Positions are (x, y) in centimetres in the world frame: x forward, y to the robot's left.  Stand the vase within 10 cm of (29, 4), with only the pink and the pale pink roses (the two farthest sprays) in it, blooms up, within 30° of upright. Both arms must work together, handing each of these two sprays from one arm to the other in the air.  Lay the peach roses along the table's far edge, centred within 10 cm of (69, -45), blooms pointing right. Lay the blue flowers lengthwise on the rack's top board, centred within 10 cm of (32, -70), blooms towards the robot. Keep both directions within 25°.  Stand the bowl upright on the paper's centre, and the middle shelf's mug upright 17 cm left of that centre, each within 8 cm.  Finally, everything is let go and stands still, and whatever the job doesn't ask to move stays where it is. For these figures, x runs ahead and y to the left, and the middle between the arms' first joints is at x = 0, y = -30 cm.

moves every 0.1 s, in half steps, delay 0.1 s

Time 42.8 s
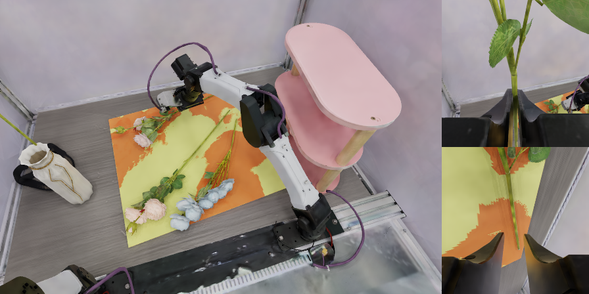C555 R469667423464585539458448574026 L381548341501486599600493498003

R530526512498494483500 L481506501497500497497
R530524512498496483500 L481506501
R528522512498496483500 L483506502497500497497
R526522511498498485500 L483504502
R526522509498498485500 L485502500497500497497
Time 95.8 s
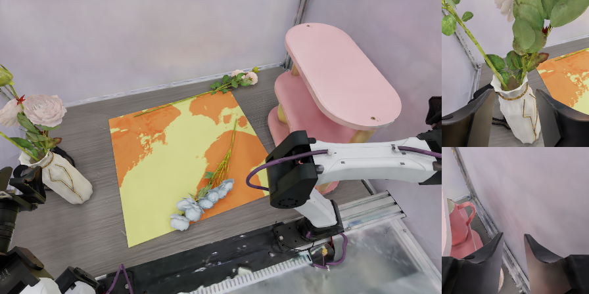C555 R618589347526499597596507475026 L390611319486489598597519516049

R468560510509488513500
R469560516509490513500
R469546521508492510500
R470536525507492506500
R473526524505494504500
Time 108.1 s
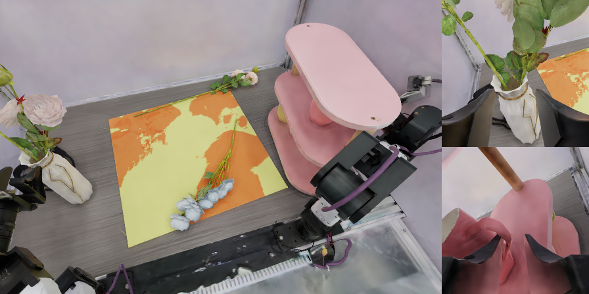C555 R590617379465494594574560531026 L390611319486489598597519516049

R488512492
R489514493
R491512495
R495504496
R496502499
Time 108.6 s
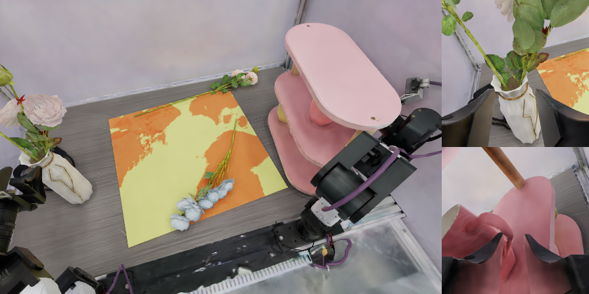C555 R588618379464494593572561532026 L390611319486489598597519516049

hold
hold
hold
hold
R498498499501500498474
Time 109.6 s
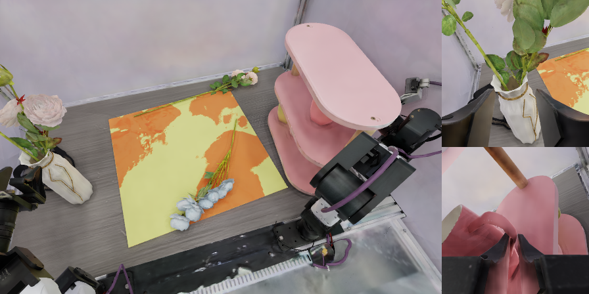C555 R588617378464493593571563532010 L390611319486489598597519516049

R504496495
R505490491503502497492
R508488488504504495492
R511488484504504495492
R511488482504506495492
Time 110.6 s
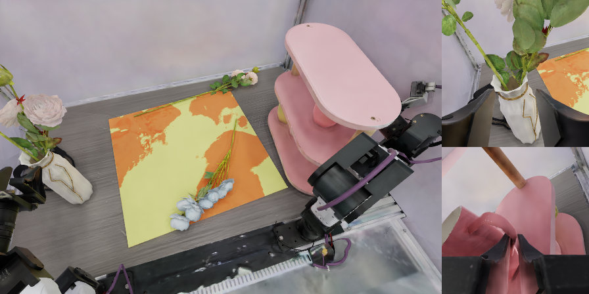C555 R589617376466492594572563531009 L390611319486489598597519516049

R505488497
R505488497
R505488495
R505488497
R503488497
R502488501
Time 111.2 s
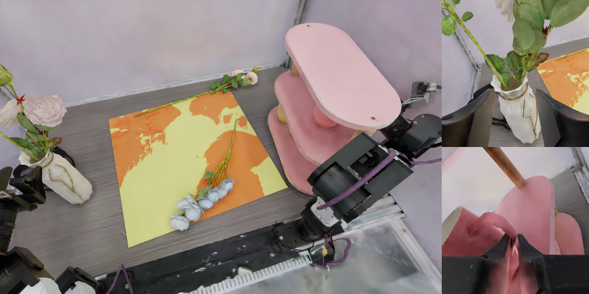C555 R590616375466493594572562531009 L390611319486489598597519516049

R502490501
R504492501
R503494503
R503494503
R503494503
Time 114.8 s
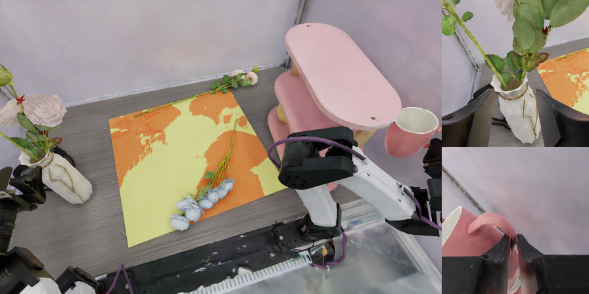C555 R624606331546490588580549464009 L390611319486489598597519516049

R520496464520538532492
R521488470523534537492
R522478473523532537492
R523438475519524528492
R522408481517514521492
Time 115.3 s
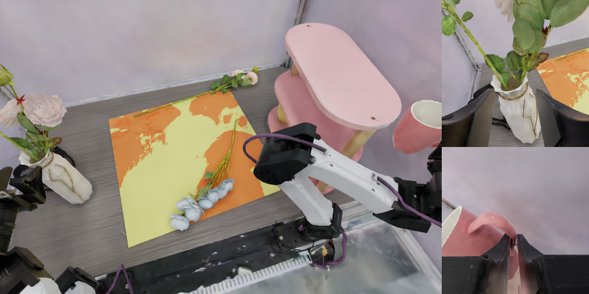C555 R625600327561489578566561456009 L390611319486489598597519516049

R518382495515506514492
R512376508515498512492
R498386531515490514492
R486396552515484514492
R472430565513480514492
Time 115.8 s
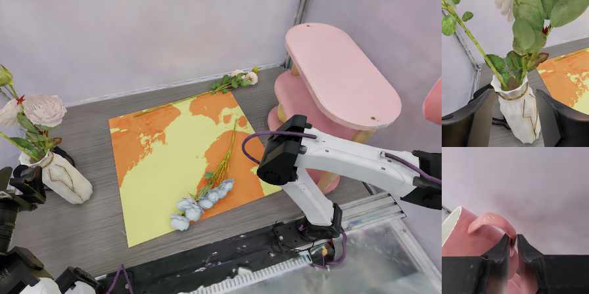C555 R625573329562485577567561458009 L390611319486489598597519516049

R467458566512480516492
R469480560510482517492
R483494539508490517492
R475494539506490510492
R466496542503488505492
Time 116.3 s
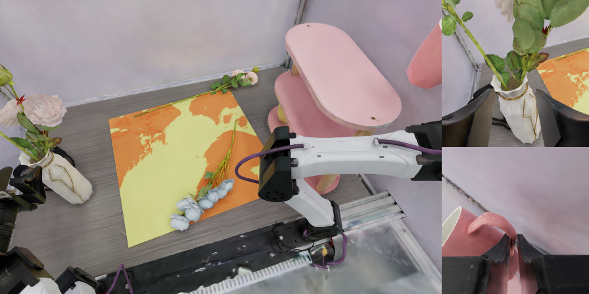C555 R616563342550483585570566472009 L390611319486489598597519516049

R452496555501484502492
R463496544500486500492
R460498539498488499492
R460502539498488499492
R459504545498486499492
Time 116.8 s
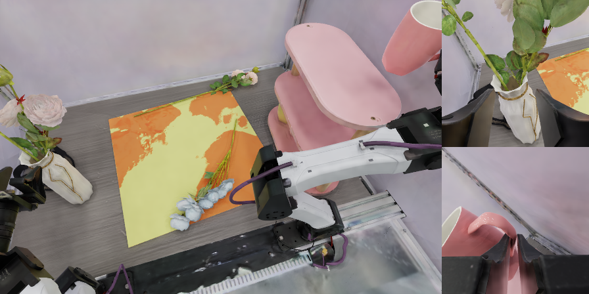C555 R605561351540483590572567481009 L390611319486489598597519516049

R445506549496480499492
R442504546497480495492
R455504537497484495492
R448506538497484495492
R444504539498482493492
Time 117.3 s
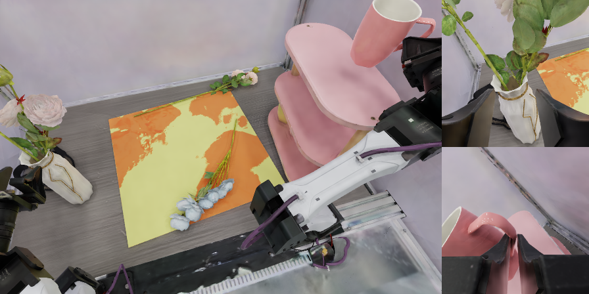C555 R592562361525484595573568492009 L390611319486489598597519516049

R454502533498486493492
R445502533498482491492
R444500530498484491492
R454496525499488489492
R441496527499482489492
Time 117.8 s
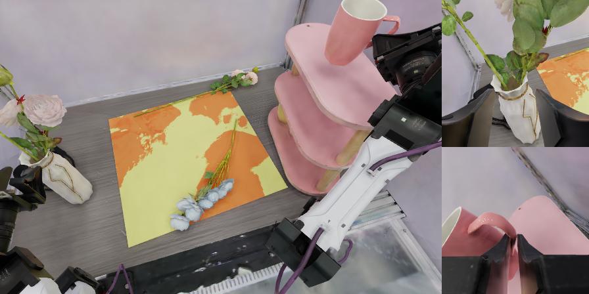C555 R579565368512487599573569500009 L390611319486489598597519516049

R439494527501482488492
R453494527503486488492
R441494527503480488492
R440492529503482488492
R449490527505484491492
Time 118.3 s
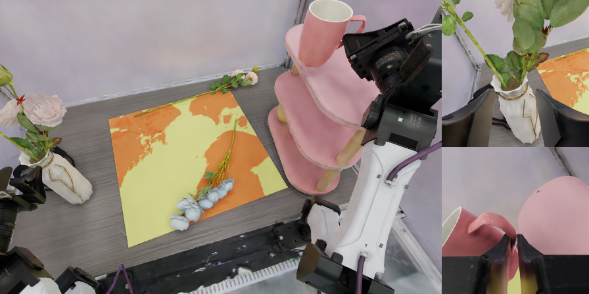C555 R566566371499490599574567508009 L390611319486489598597519516049

R434490528505480491492
R436492530505482491492
R441490527505484491492
R429490526507480489492
R429488526509482490492
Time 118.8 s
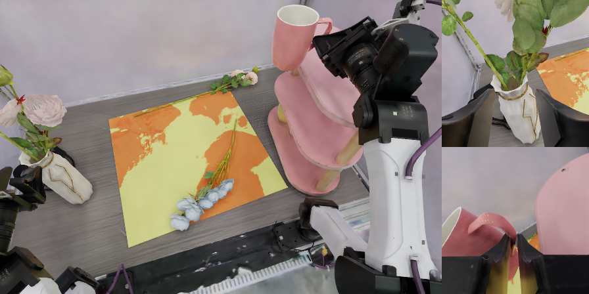C555 R552570376484496599573567515009 L390611319486489598597519516049

R428488528508482492492
R415488522510478492492
R417488523512480495492
R413488524512482495492
R432480521515484498492
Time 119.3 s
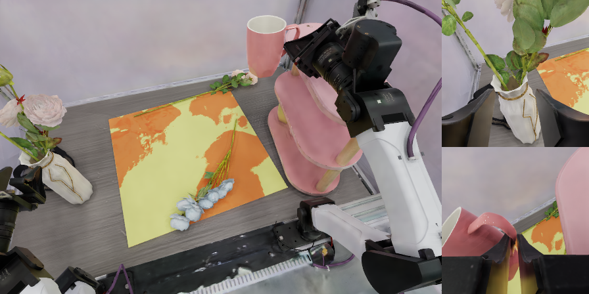C555 R537576379473503596574565519009 L390611319486489598597519516049

R432482523515486498492
R430482522516484500492
R413488524516482500492
R421484518518480503492
R422492518516482502492
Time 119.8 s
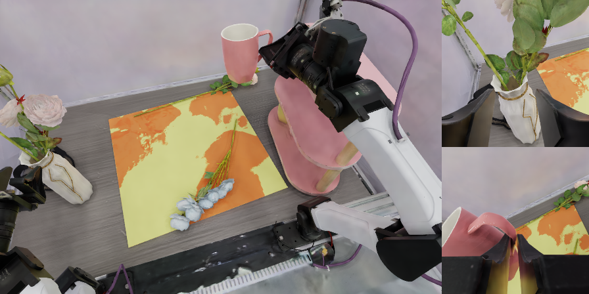C555 R523580381465508593574563523009 L390611319486489598597519516049

R422498518515484504492
R407506520514482504492
R419504517514482504492
R421508516514482504492
R422508514515484506492
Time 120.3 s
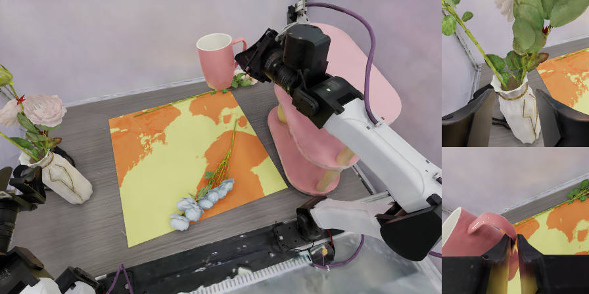C555 R510586383457511590573562527009 L390611319486489598597519516049

R409510513516482509492
R419504509514482508492
R421510509514482508492
R423508510514482510492
R411512509516482511492
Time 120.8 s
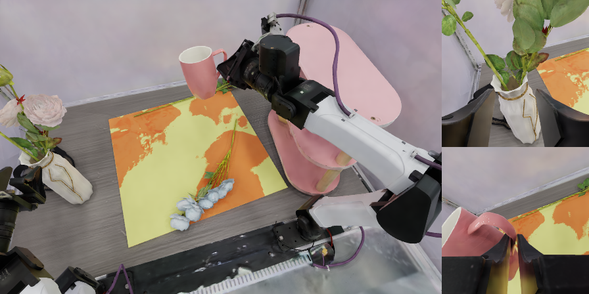C555 R498594385453514587573561530009 L390611319486489598597519516049

R420508505514482510492
R420514503513482512492
R423514502515482512492
R414516503515480514492
R423510500515480514492
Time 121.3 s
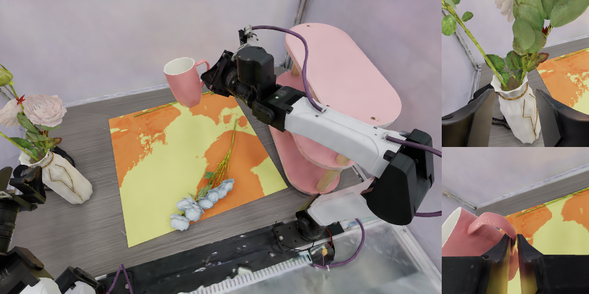C555 R486603386448515584572561534009 L390611319486489598597519516049

R424514498513480514492
R422514495514480516492
R410518494514478518492
R424512491514480516492
R425518492512480516492
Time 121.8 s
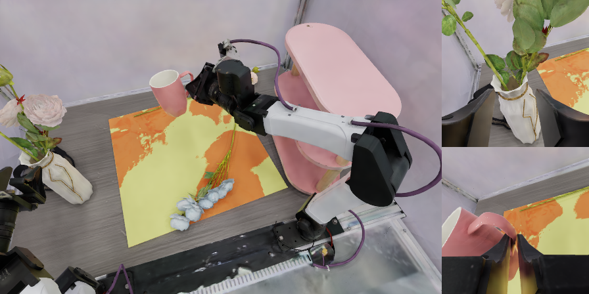C555 R475613387443516580570560538009 L390611319486489598597519516049

R426516490514478518492
R416518489513476520492
R427512486513478520492
R428518482512478518492
R427518480513476520492
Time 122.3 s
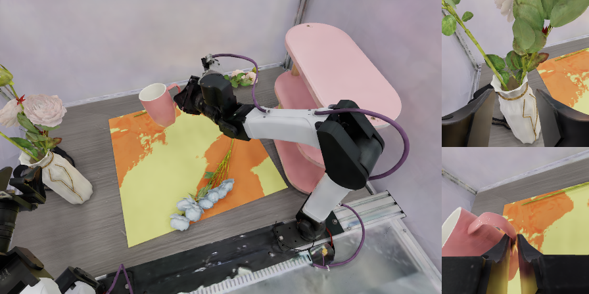C555 R465624388439517577569560541009 L390611319486489598597519516049

R418522482513474522492
R429514480511476522492
R430516477511476522493
R428510476512476524493
R420512476513474527493
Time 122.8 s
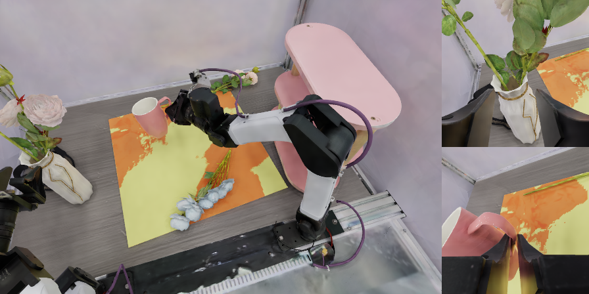C555 R455637387435518573566561544009 L390611319486489598597519516049

R430504475512476524493
R430502475514476525493
R426490476515476527493
R417490477518474532493
R427482478517476529493
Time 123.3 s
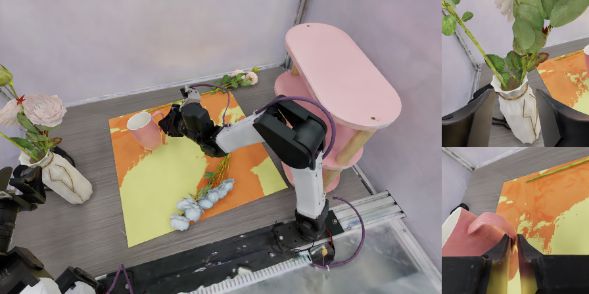C555 R447651385430519569563561547009 L390611319486489598597519516049

R428488474515476529493
R428488474515476529493
R422486474516474533493
R432482475516476531493
R445482473515478529493
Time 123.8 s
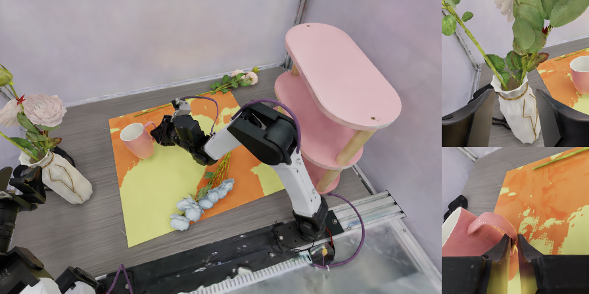C555 R437664384425517564558563552009 L390611319486489598597519516049

R455472475515480527493
R457476476514480525493
R461482475513480522493
R466488472512482518493
R472492472510482515493
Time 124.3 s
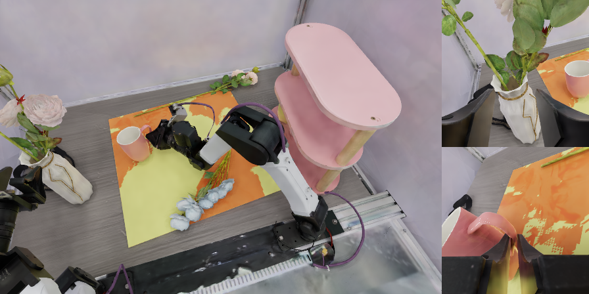C555 R433665384423510563553565554008 L390611319486489598597519516049

R475498470509484513493
R477502471508484510493
R479508471506484508493
R481512472507484506493
R483510472505484505493
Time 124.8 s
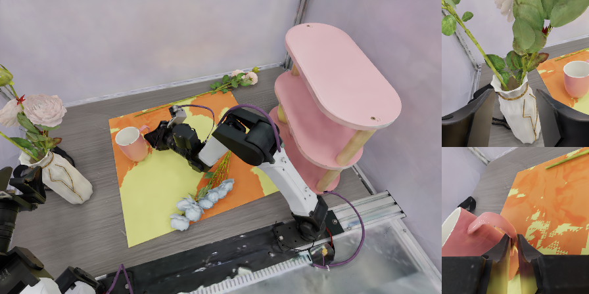C555 R432665384422506563550566556008 L390611319486489598597519516049

R483510471505484504493
R485510471505484504493
R485510471506484502493
R485508471506484502493
R485510471504484501493
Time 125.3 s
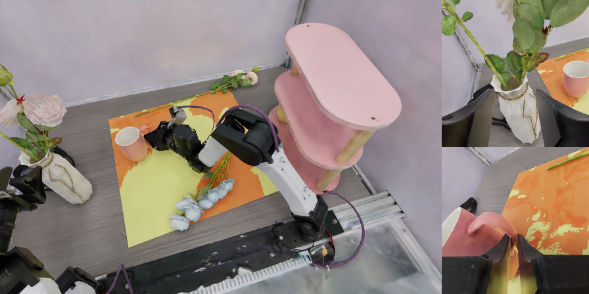C555 R431666384422504563549567556008 L390611319486489598597519516049

R485508471504484501493
R487508473502486499493
R489508478502488499493
R494508486501492498493
R500508494
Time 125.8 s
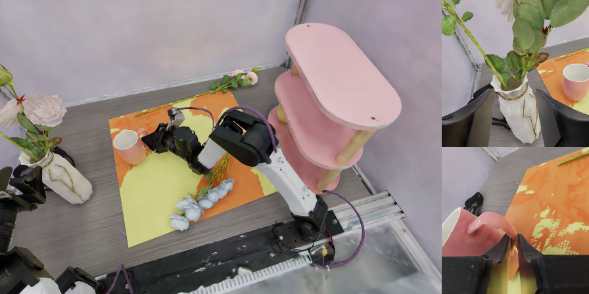C555 R429666381418501558544567560008 L390611319486489598597519516049

R502508501
R503508503
R505508504
R505506504
R505508504
R503506503
R503508503
R503508503
R503506503
R503506503
R503506503
R503506503
R503506503
R503506503
R503504503499502498519
R503502503499502498519
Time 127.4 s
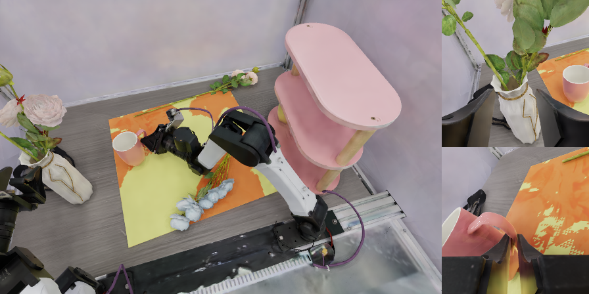C555 R429666380417501556543567561009 L390611319486489598597519516049

R503502503499502498517
R501492502
R519484491
R535480478
R555474472504504495500
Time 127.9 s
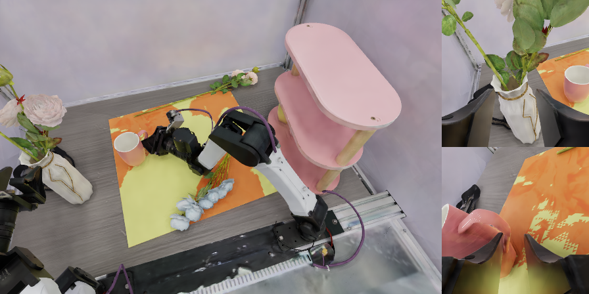C555 R431670379417506556545566559026 L390611319486489598597519516049

R564460472506508485500
R566460479507512469500
R566462487507514460500
R566462493506518454500
R572470493507518450500
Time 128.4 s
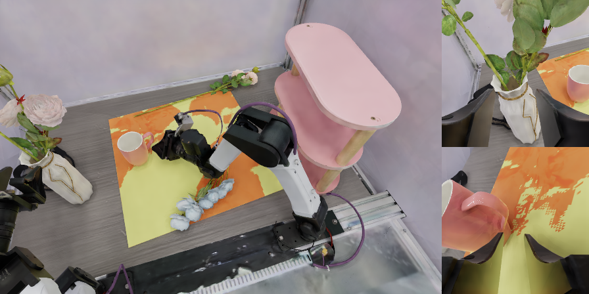C555 R442668374422519559557559557027 L390611319486489598597519516049

R581484491505518445500
R591496487503518443500
R599500486504520441500
R604500485504520439500
R609496482504518439500
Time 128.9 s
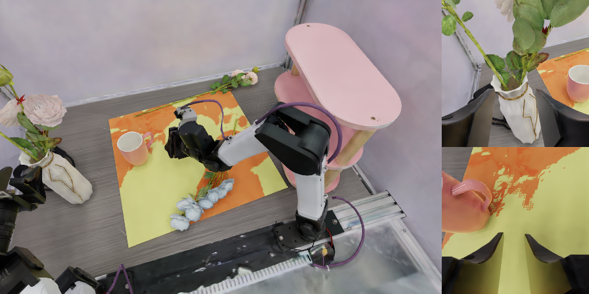C555 R455665371436540566577537552027 L390611319486489598597519516049

R611494483504518439500
R616490484504518439500
R616484484504518439500
R586482490506514456500
R583472492508514457500
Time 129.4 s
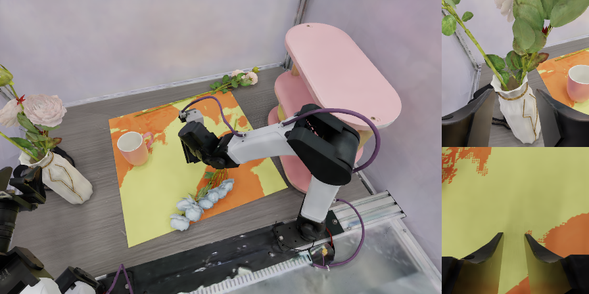C555 R475667366461561569589504546027 L390611319486489598597519516049

R583466492508514457500
R568462496509512467500
R574454495510512465500
R583456494511514461500
R569458496509512467500
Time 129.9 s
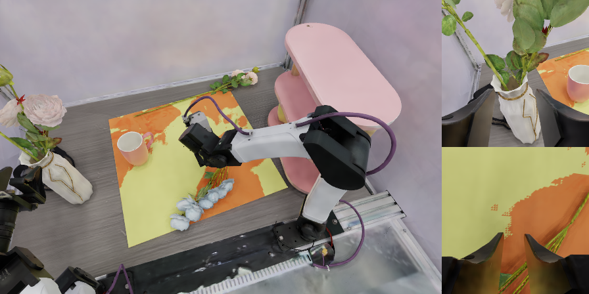C555 R488666363480568571589482542027 L390611319486489598597519516049

R577458492510512463500
R586460490509512459500
R572460493510510465500
R579460491510512463500
R587460486511512459500
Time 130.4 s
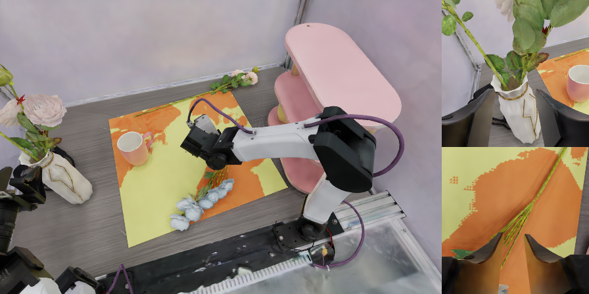C555 R500665360499571571584462539027 L390611319486489598597519516049

R573462491511510468500
R580462489512512464500
R587460486512514462500
R571462490513512468500
R578464486512512464500
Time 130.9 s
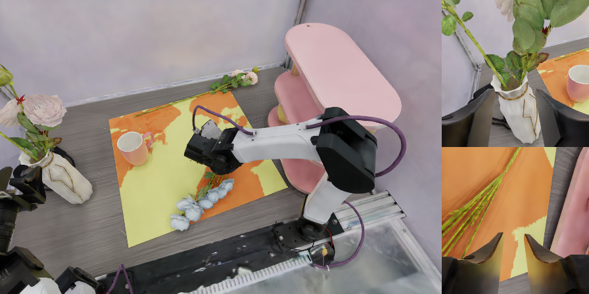C555 R512664357516569570575445537027 L390611319486489598597519516049

R587466484512512458500
R574468489511510466500
R583472485511510459500
R592476482511510453500
R580480487510508457500
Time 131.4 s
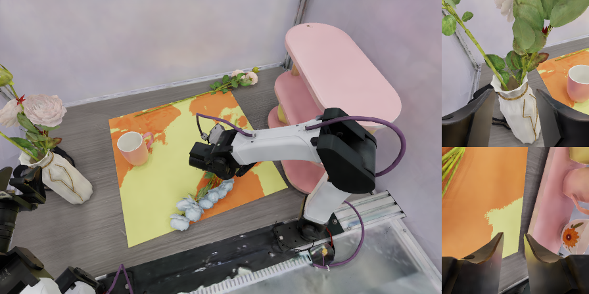C555 R523661353531564570565432533027 L390611319486489598597519516049

R590482483507506450500
R588480483507506450500
R581480485508504455500
R575476485508504457500
R565474489509502461500
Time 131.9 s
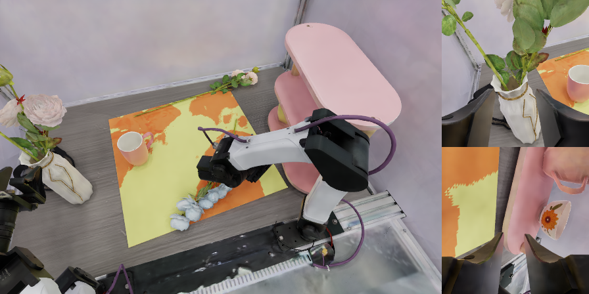C555 R537661349549555568548418532027 L390611319486489598597519516049

R560472492508502463500
R556474493508500465500
R547474496508500469500
R540474497508498471500
R536474497507498473500
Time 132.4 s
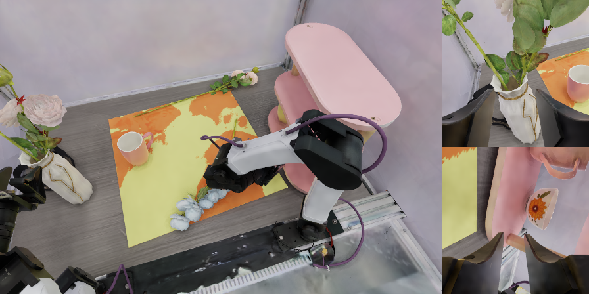C555 R544660347558548566538412530027 L390611319486489598597519516049

R535474499507496475500
R535474499505496474500
R534474499505496474500
R527476501506496479500
R522476504505496481500
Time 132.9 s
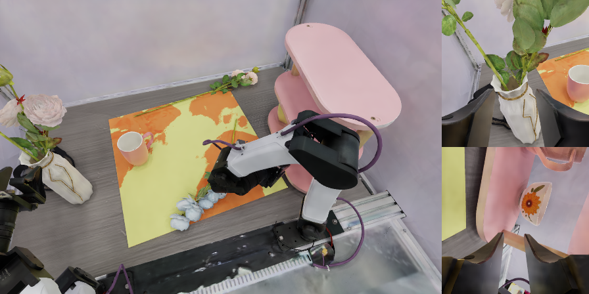C555 R548659346561544566532410530027 L390611319486489598597519516049

R517478505507496483500
R515478504506496485500
R515478504506496485500
R515478504504494485500
R514480504504494486500
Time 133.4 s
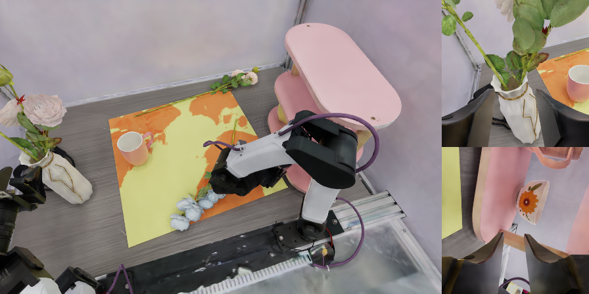C555 R549658346562541567530409529027 L390611319486489598597519516049

R508486502503496490500
R503492503
R499496502
hold
hold
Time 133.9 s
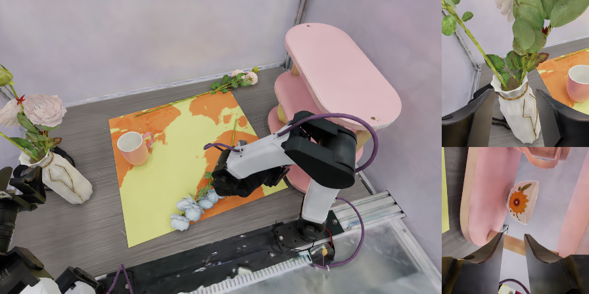C555 R550656346563537569524407528027 L390611319486489598597519516049

hold
hold
R512508508499498502524
R527516514501496502524
R549526520504492501517
R559530527509492505500
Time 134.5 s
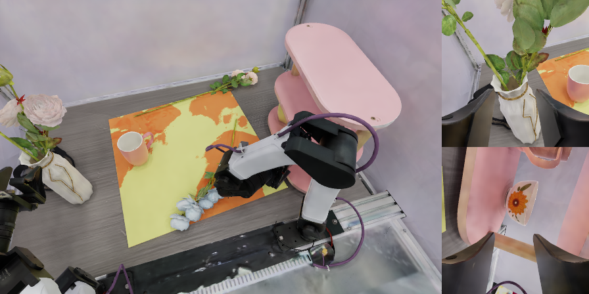C555 R553657346563536569521407529050 L390611319486489598597519516049

R568526525508498508500
R568520523508504510500
R568508517505510514500
R565498512503512513500
R541496511502506509500
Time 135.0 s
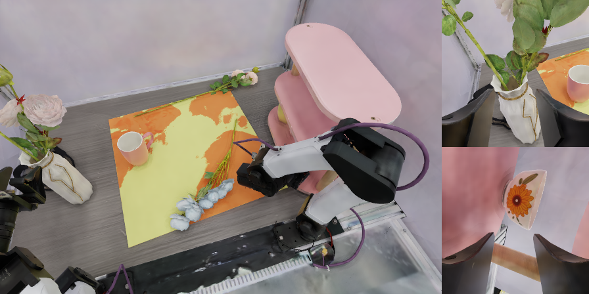C555 R572661347567538564527407526050 L390611319486489598597519516049

R531498515501502504500
R529502516499500502500
R530506521
R524506527
R511510536503496503500
